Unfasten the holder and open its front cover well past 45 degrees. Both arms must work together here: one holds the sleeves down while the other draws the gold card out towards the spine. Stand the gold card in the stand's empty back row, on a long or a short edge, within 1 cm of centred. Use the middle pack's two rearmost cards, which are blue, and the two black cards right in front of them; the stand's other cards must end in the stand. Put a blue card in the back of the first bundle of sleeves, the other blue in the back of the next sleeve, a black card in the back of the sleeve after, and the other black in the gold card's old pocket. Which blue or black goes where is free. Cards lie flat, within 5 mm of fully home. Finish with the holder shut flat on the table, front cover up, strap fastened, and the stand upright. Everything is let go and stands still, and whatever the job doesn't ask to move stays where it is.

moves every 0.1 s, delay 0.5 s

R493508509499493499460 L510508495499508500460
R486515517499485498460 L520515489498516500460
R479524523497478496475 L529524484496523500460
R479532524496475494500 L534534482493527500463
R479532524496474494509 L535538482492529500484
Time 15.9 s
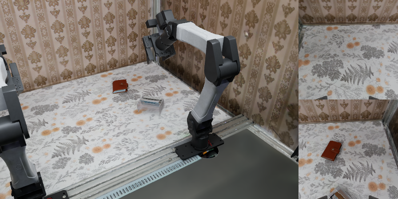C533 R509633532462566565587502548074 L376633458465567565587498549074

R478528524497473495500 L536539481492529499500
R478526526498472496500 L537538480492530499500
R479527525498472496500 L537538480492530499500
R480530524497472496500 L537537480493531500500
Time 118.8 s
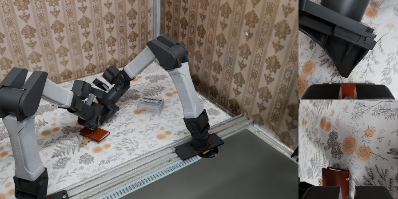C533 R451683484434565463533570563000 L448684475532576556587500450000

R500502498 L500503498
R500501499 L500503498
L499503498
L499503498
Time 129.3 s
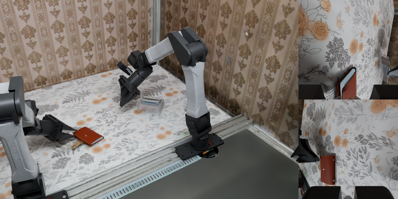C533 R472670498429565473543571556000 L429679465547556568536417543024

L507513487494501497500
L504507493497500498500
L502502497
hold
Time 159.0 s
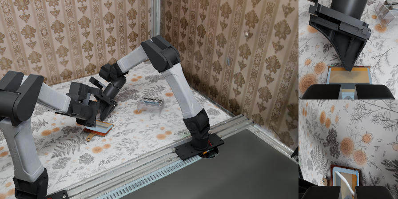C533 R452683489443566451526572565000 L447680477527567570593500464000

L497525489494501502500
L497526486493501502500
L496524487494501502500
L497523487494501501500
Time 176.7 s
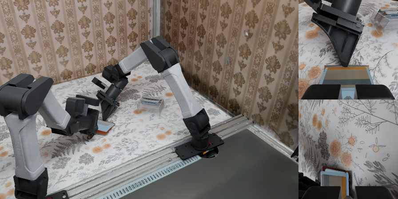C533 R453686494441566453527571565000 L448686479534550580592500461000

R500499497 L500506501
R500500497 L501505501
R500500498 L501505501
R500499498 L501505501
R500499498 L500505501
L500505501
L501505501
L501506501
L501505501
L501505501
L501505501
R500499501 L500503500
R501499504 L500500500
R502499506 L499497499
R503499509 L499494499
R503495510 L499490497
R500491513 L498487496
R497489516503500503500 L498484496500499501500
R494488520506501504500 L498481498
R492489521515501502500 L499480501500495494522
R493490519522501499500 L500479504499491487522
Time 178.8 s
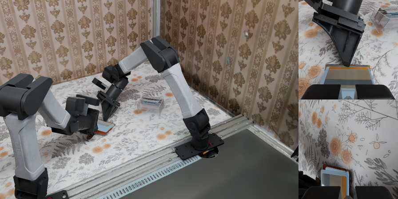C533 R454686493443566451529572564000 L448686478534552578592499461000

R493489518528501496500 L501480506498487481517
R495491518531502494500 L501481508497485479500
R499498523524504495500 L503481507496485477500
R502504527518506496500 L504482507496485476500
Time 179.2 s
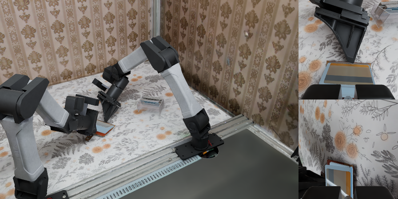C533 R455684490445565447530574560000 L447686475533556576592498461002

R504506530512506497500 L504482507495485476500
R504504529510506498500 L506483506495486476500
R502501528509505500500 L508483505495486475500
R502501527508505500500 L509483506495487475500
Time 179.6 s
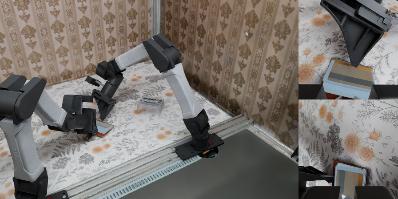C533 R452680487449574457527561574000 L446685475531557576595482474022

R502500524507505500500 L509484505495487475500
R501498519506503501500 L508485505495487475500
R499497511504501501500 L508487504495486475500
R498496505 L508488504494486475500
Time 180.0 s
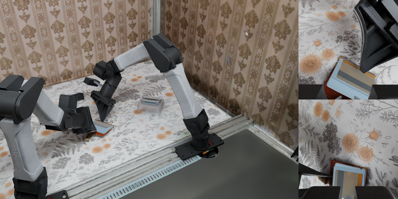C533 R452681487451579462529556578000 L445685475529557577592462493022

R497496502 L507490501493487475500
R497496502 L506491500493487475500
R497496502 L506491500494486475500
R497496501 L507491500493486475500
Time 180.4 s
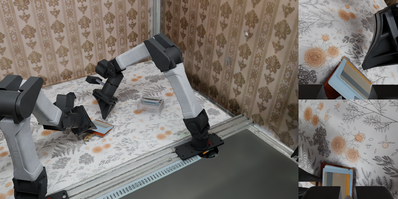C533 R453682492451581468533551579000 L445683476529556577581442511022

R498497501 L506492500493487475500
L505491501493487475500
L506491501493486476500
L506490500493486476500
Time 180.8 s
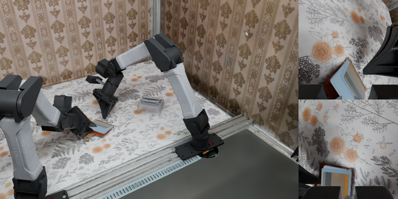C533 R453682493451581469533550580000 L446682477529555578563428528022

L506491503496491482500
L507494505499495488500
L507495507501498493500
L507494508502500496500
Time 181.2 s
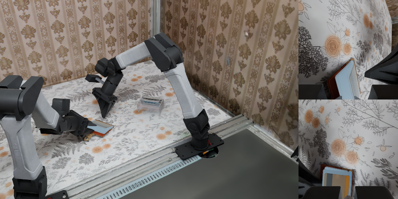C533 R453681493450581470532550580000 L446682477529556578540419543022

L507491507503501497500
L506489507504501498500
L506489507504502498500
L506489507504502499500
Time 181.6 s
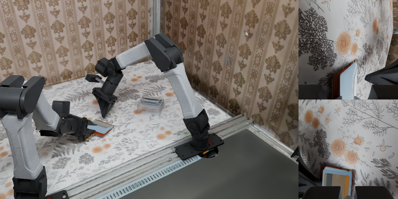C533 R453681493450581470532550580000 L446683477530556577523417551022

L506489506504502499500
L506489506504502499500
L505489507504501499500
L504490506503501499500
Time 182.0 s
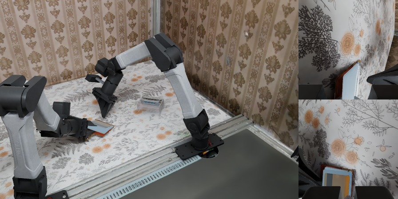C533 R453681493450581470532550580000 L446684478530557577520418553022

L504491505
L503494502
L502497500
L501498499
L501498499
hold
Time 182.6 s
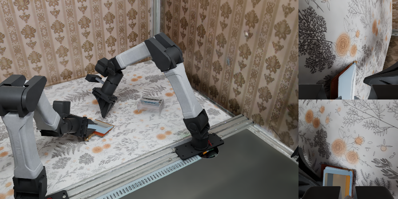C533 R453681493450581469532550580000 L447682479530555578520416551022

L500498500
L499498500
hold
hold
L500498500
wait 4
L500502501
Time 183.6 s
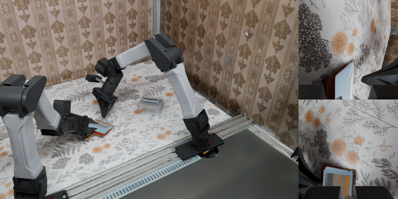C533 R453681493450581469532550580000 L448681479531554578520416550022

L500504502498500501500
L501506503
L501506504497500501500
L501507503
L500510501
L499512500
L499513499
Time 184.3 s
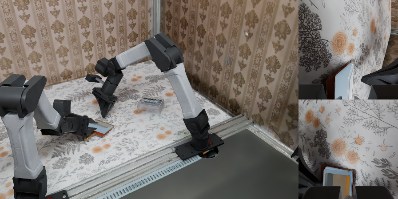C533 R453681493450581469532550580000 L448681479531555578520416551022

L499514500
L499514499
L499515499
L499515498
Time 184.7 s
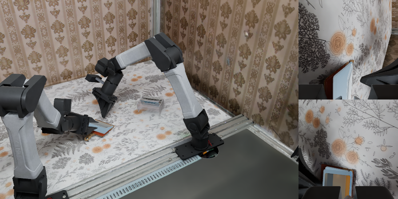C533 R453681493450581469532550580000 L448681480531555577520417552022

L499516498
L499516497
L499516497
L499514496
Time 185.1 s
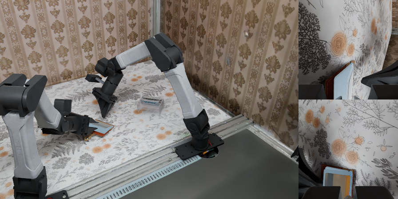C533 R453681493450581469532550580000 L448682480531555577520417551022

L499514496
L499514496
L499514496
L499512496
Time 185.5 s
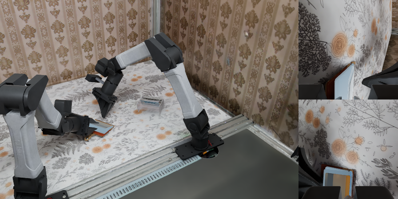C533 R453681493450581469532550580000 L448682481531555578520416551022

L499511495497500502500
L498511495497500502500
L499511495497500501500
L499511495497500501500
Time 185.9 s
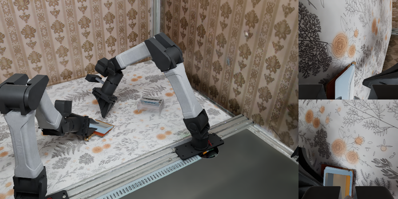C533 R453681493450581469532550580000 L448683481531554578520416551022

L499510495497500502500
L499510494497500502500
L499510494497500501500
L499510494497500501500
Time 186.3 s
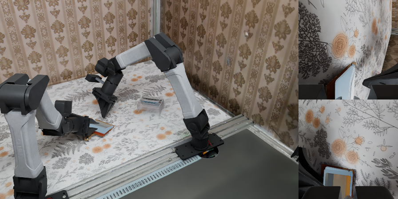C533 R453681493450581469532550580000 L448683481531554578520416550021

L499510494497500501500
L499510494497500501500
L499510494497500501500
L499510494497500502496
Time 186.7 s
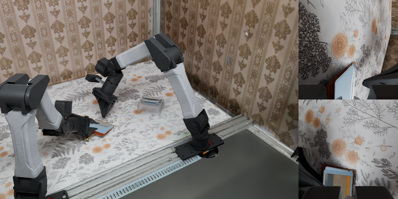C533 R453681493450581469532550580000 L448683481532554578520416550021

L499510494497500502500
L499508494497500501500
L499507495
L499507495
L499506495
L499507495
L499506495
L499506495
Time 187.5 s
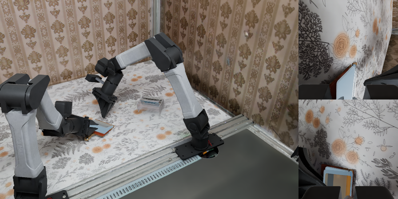C533 R453681493450581469532550580000 L448684481532554578520416551014

L499506495
L499506496
L499506495
L499506496
L499506495
L499506496
L499506496
L499506496
L499506496
L499506496
L499506496
L499506496
L499506496
L499506496
L499506495
L499506496
L499506496
L499506496498500501495
L499506496498500501495
L499506496
L499504497
L499504497
L500504497
L499504497
L499504497
L500504497
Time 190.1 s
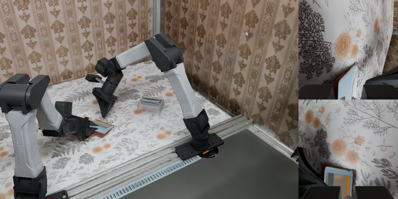C533 R453681493450581469532550580000 L448684481531555578520416551010

L499504497
L499504497
L499504497
L499504497
L500504497
L500504497
L499504497
L499504497
L499504497
L499504497
L499504497
L499504497
L500504497
L499504497
L499504497
L499504497
L499504497
R500499497500503500500 L499505496
R499498494500505500500 L499506496
R500498491500507500500 L499507495
R503498487500509499500 L499508495
R502496486500507499500 L499509494
R500495486500504499500 L498510494
R499496486 L498511493
R500498487 L498512493497500501500
R501500490 L498512493497500501500
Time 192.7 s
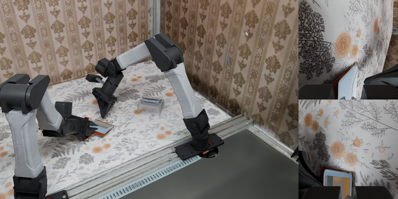C533 R452682493448580472536551578000 L448684481531554578520416551010

R502500492 L498512493496500501500
R503500494 L498512493496500501500
R503501495 L498511493496500501500
R504502496 L498511493497500501500
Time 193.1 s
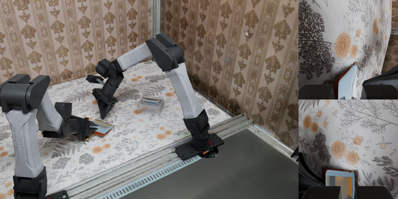C533 R452682491447580473539552576000 L448684481531553579520415549010

R504503497 L498510494497500501500
R504503496 L498512493496500501500
R504502495 L498511493496500501500
R504502495 L498511494496500501500
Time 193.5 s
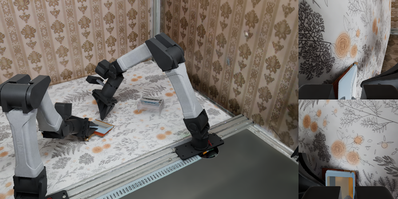C533 R451682491447580473540552576000 L448684481531553579520415549010

R504502495 L498510494496500501500
R503500497 L498510494496500501500
R501498498 L498510494497500501500
R499496499 L498510494497500501500
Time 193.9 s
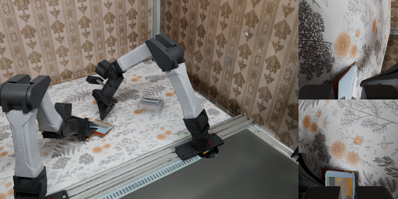C533 R451683491447580473540552576000 L448684481532553579520415549010

R499496499 L498510494496500501500
R499498499 L498511493496500501500
L498510494496500501500
L498510494496500501500
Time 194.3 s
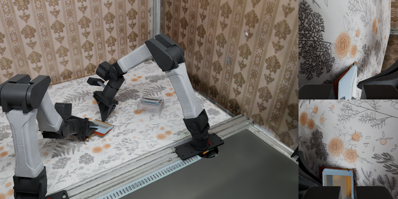C533 R453684490448581473540551576000 L448684481532553579520415549010

L498510494496500501500
L498510494496500501500
L498510494496500501500
L498510494496500501500
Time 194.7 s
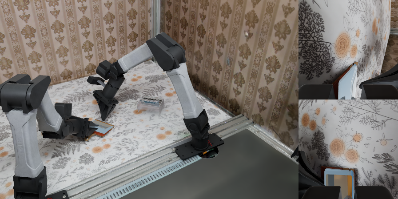C533 R453683490447581474540551577000 L448684481532553579520415549010

R499501498 L498510494496500501500
R499501498 L498510494496500501500
R499502497 L498510494496500501500
R499503497 L498510494497500501500
R500503498 L498510494496500501500
R500502498 L498510494496500501500
R501502499 L498510494496500501500
L498510494496500501500
L498510494496500501500
L498510494496500501500
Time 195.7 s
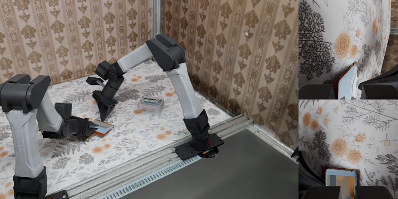C533 R452683490447581474539550577000 L448684481532553579520415549010

L498510494496500501500
L498510494497500501500
L498510494496500501500
L498511494496500501500
L498510494496500501500
L498510494496500501500
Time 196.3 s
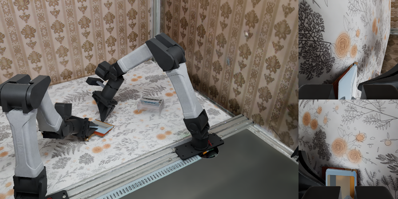C533 R452683489447581474539550577000 L448684481532553579520415549010

L498510494496500501500
L498510494496500501500
L498510494496500501500
L498510494496500501500
R500502500 L498510494497500501500
R500503501 L498510494496500501500
R501503501 L498511494496500501500
R502504501 L498510494496500501500
R503506501 L498510494496500501500
R503506501 L498510494496500501500
R503506501 L498510494496500501500
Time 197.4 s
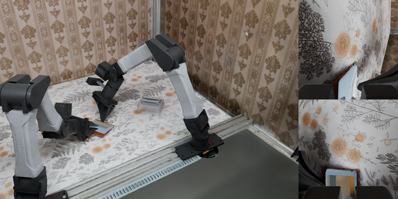C533 R452684489447581474540551577000 L448684481532553579520415549010

R503506501 L498510494497500501500
R504507502 L498510494497500501500
R505507503 L498511494496500501500
R505507504 L498511493496500501500
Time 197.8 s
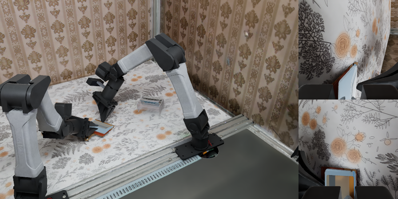C533 R452684489447581474539551577000 L448684481532553579520415549010

R505507504 L498510494496500501500
R506508506 L498510494496500501500
R506508507 L498510494496500501500
R507508508 L498510494496500501500
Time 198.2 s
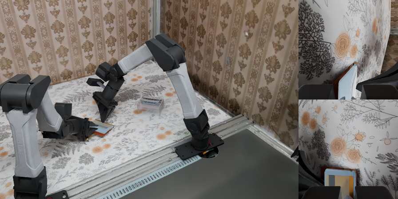C533 R452684489447581474539551577000 L448684481532553579520415549010

R506508508 L498510494496500501500
R505508506 L498510494497500501500
R505507505 L498510494496500501500
R505507504 L498511494496500501500
R504507504 L498510494496500501500
R504507503 L498510494496500501500
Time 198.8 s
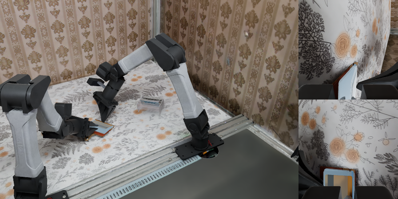C533 R452684490446580475539550577000 L448684481532553579520415549010

R503506500 L498510494496500501500
R501503499 L498510494496500501500
L498510494497500501500
L498510494497500501500
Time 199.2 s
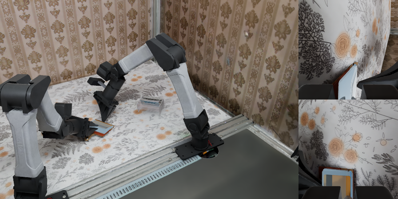C533 R453685491446580475539550577000 L448684481532553579520415549010

L498510494496500501500
L498511493496500501500
L498510494496500501500
L498511494496500501500
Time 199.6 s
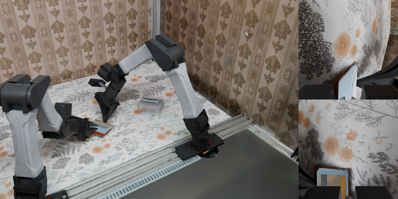C533 R454686491447581474540550577000 L448684481532553579520415549010

L498510494496500501500
L498510494496500501500
L498510494497500501500
L498510494497500501500
R499497501 L498511494496500501507
R499496502 L498511493496500501507
R499494503 L498510494496500501506
R498492503 L498511493496500502505
R497490503 L498511494496500502505
R496489502 L498511493496500502505
R494488501502500502500 L498511493496500502505
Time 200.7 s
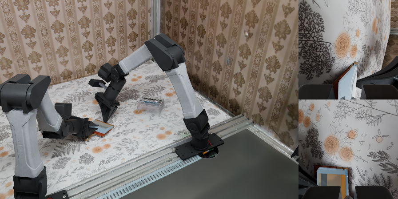C533 R454687491448581473540551577000 L448684481532552579519415549011

R493487499503500502500 L498511493496500502505
R493488498503500502500 L498511493496500502505
R492488496503500502500 L498511493496500502505
R492489496503501502500 L498511494496500502505
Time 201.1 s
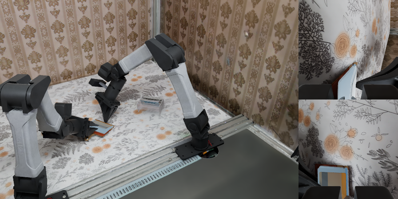C533 R455686491449581472540551576000 L448684481532552579519415549011

R491490495503501502500 L498511493496500502505
R491491494503500502500 L498511494496500502505
R491492495503500502500 L498511494496500502505
R492493497504500502500 L498511493496500502505
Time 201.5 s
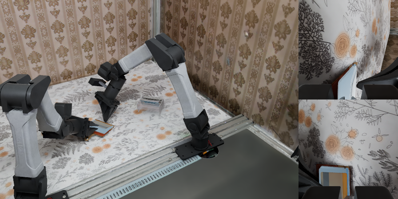C533 R455685491449581472540551576000 L448684481532552579519415549011

R492495498504500503500 L498511494496500502505
R492495498504500503500 L498511493496500502505
R494495497503500502500 L498511494496500502505
R497496496 L498511493496500502505
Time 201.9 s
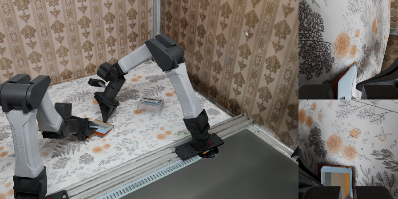C533 R454685490449581472541552575000 L448684481532552579519415549011

R497496496 L498511494496500502505
R497496496 L498511493496500502505
R497496497 L498511494496500502505
R499496497 L498511493496500502505
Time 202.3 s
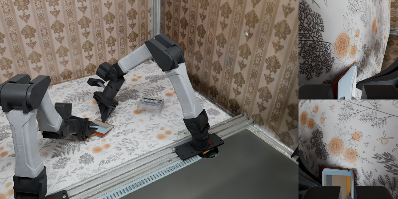C533 R453685490447580473540552576000 L448684481532552579519415549011

R499496498 L498511493496500502505
R500496498 L498511493496500502505
R500497498 L498511494496500502505
R501497499 L498511494496500502505
R501498500 L498511493496500502505
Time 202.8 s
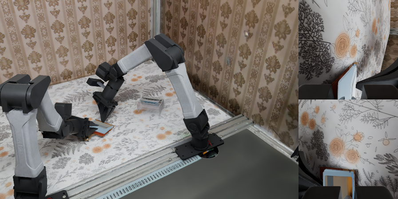C533 R452685490447580473540552576000 L448684481532552579519415549011

R501498501 L498511493496500502505
R501499502 L498511493496500502505
L498511494496500502505
L498511494496500502505
